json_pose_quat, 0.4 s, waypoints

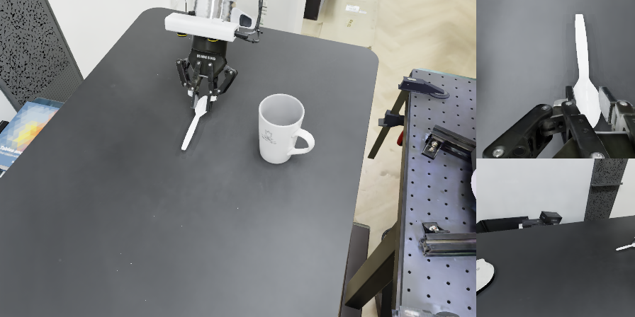R 607 -88 38, -1 59 -81, 100 -2 -2, 30. Camera 370 436 620, 16 -56 -81, -96 -28 0
{"arm": {"position": [0.607, -0.088, 0.038], "rotation": [0.226, -0.680, -0.663, -0.215], "gripper": 0.030}}

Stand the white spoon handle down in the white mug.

{"arm": {"position": [0.614, -0.081, 0.021], "rotation": [0.237, -0.671, -0.663, -0.233], "gripper": 0.000}}
